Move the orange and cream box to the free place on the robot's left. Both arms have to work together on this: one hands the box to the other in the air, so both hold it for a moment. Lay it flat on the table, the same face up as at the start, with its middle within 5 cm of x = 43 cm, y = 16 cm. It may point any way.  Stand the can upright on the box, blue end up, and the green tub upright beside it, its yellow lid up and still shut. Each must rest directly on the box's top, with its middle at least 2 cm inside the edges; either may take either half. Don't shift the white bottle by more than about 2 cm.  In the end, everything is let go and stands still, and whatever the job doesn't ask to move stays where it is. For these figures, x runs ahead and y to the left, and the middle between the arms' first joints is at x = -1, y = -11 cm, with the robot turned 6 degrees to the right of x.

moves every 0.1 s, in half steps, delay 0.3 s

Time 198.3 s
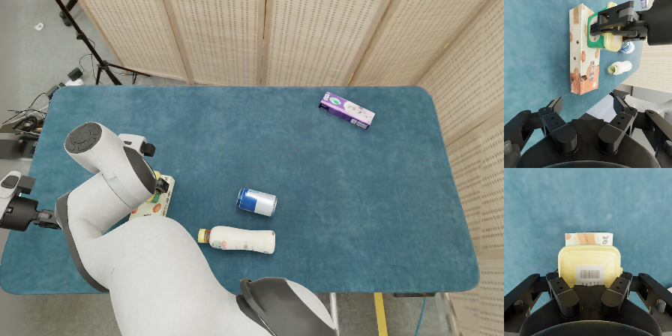C569 R425695307501600500599499485064e498587224 L394679277576564488564423494085e412556229

R503502497
R503504497
R503504497
R503504497
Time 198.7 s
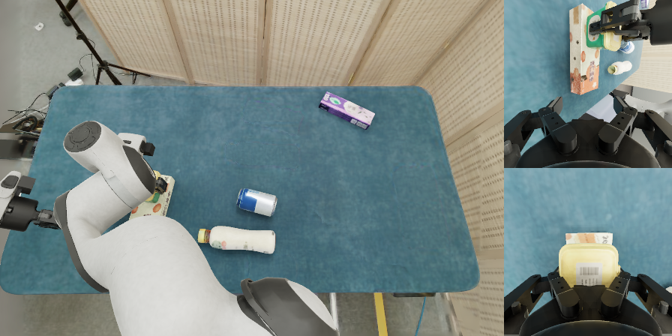C569 R425694307501600500599499485071e499587224 L394679277576564488564423494085e412556229

R501502496
R501502496
R501502496
R503506497
R503510500
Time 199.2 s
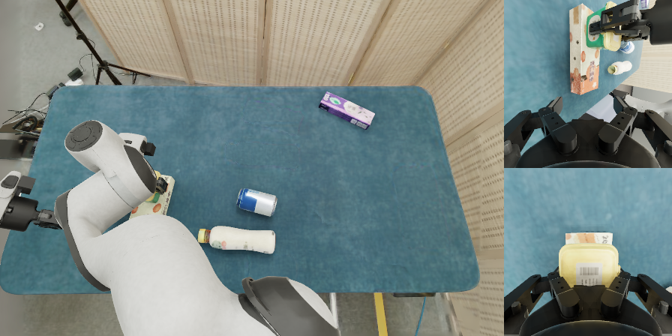C569 R425694307501600499599499485071e499586224 L394679277576564488564423494085e412556229

R503514500
R504518501
R504520501
R504522501
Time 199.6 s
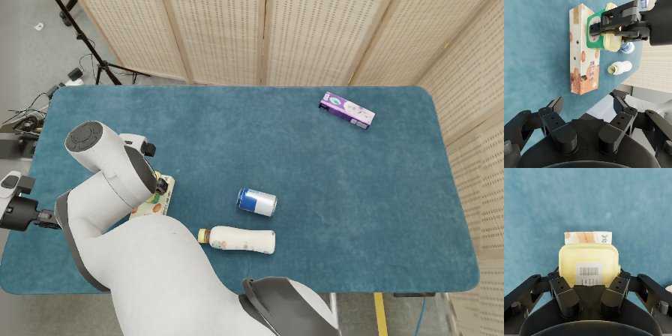C569 R425694306501600499599499485071e499586224 L394679277576564488564423494085e412556229

R506522503
R506520503
R506518503501498499515
R506518503501498499515
R504516504503498500512
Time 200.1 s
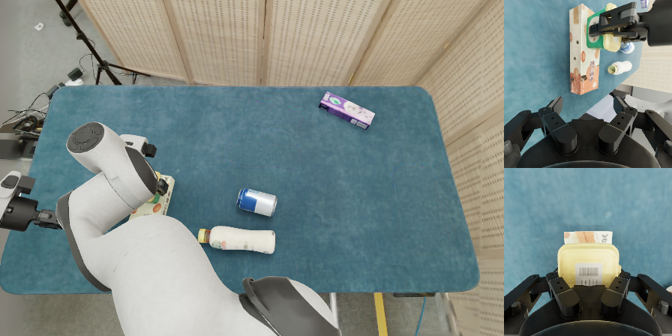C569 R425695306500600499599499485071e499586224 L394679277576564488564423494085e412556229

R502512504
R500508506
R502506504
R502506504
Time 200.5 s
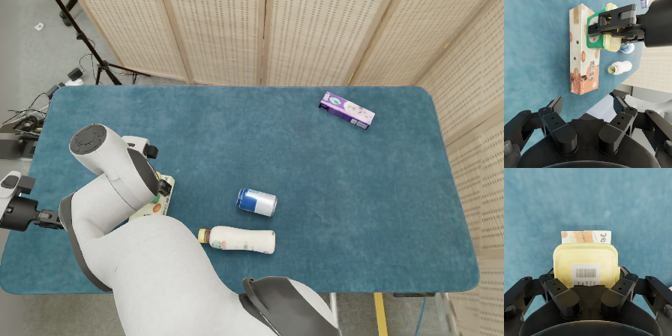C569 R426696306500600499599499485085e499586224 L394679277576564488564423494085e412556229

R503506503
R503506503
R503506503
R503504503
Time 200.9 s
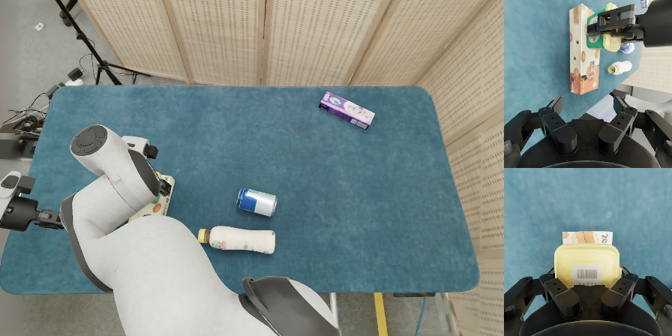C569 R426696306500600500599500485085e499586224 L394679277576564488564423494085e412556229

R500504503
R500502503
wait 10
R497494503
R499488501
R499476501
R500466500
R501452499
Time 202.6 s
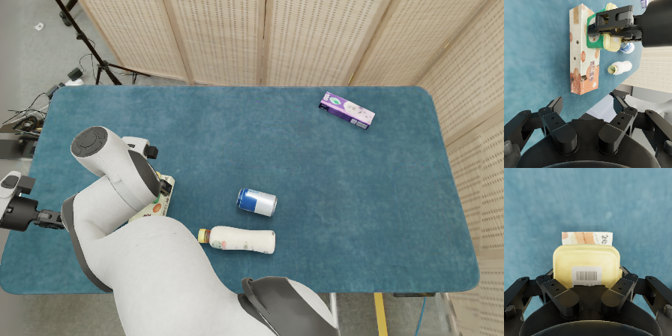C569 R426697306500600500599500486085e499587224 L394679277576564488564423494085e412556229

R498436496
R497416494
R497402489
R498388487496504502500
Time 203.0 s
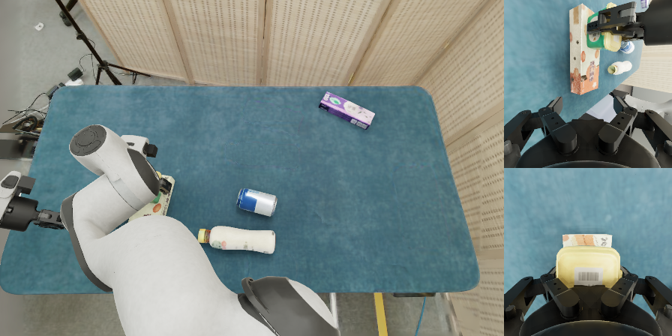C569 R426696307501600501599499486085e499586224 L394679277576564488564423494085e412556229

R503382486497506500500
R515390484500514497500
R528402482501522493500
R545430479505534489500
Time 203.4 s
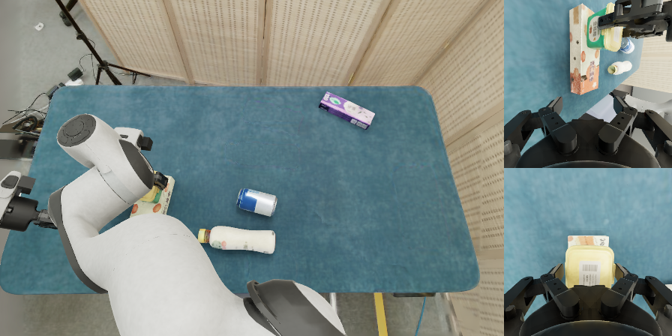C569 R426687308501600501599499487085e500584223 L394679277576564488564423494085e412556229

R560454475508544486500
R572472472508552483500
R580482469508554483500
R584484467510556481500
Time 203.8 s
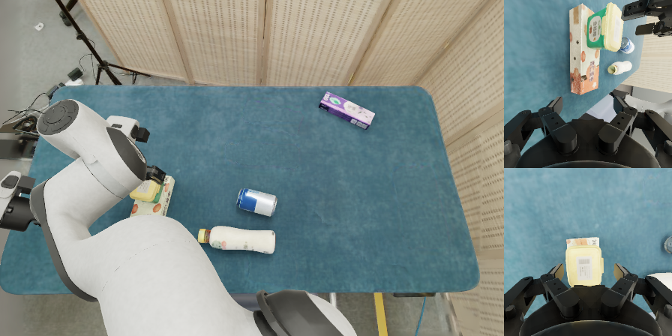C569 R429676310505600504597496478085e502579221 L394679277576564488564423494085e412556229

R584482467511556483500
R586480466511558483500
R584480464511558483500
R584480464511558483500
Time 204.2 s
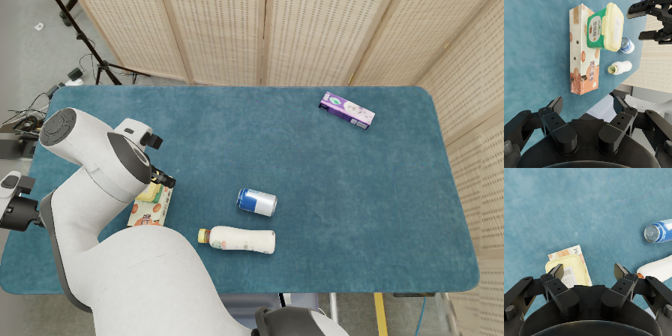C569 R439677310517598508588488454085e502577218 L394679277576564488564423494085e412556229

R583482466511558483500
R583484466511556483500
R583486466512556484500
R581488467512556484500
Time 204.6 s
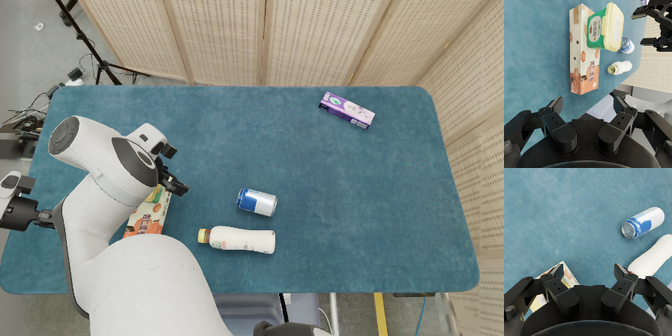C569 R450678309530595509571484431085e501575215 L394679277576564488564423494085e412556229

R580488466512558484500
R580490466511558483500
R579492467512558481500
R576498470512556481500
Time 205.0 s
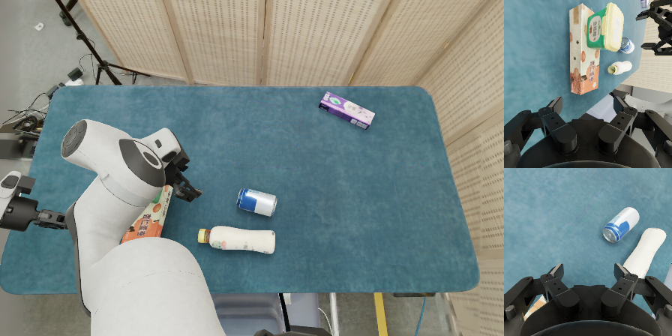C569 R462678308541591507549484414085e501574213 L394679277576564488564423494085e412556229

R573506473514556480500
R567518473514556480500
R560526475512554481500
R542522476508542486500
